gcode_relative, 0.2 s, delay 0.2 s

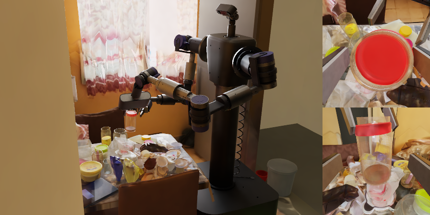R 523 -48 241, 47 88 -7, 88 -47 0, 78. L 554 16 278, -1 -65 -76, -100 1 0, 66. Camera 978 1677 932, -32 -88 -34, -94 34 0

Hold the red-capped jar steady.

T1 G91 G1 X10.5 Y21.5 Z-15.8 A-0.1 B-0.1 C-0.1 S78.4
T2 G91 G1 X0.0 Y0.0 Z0.0 A0.0 B0.0 C0.0 S60.6
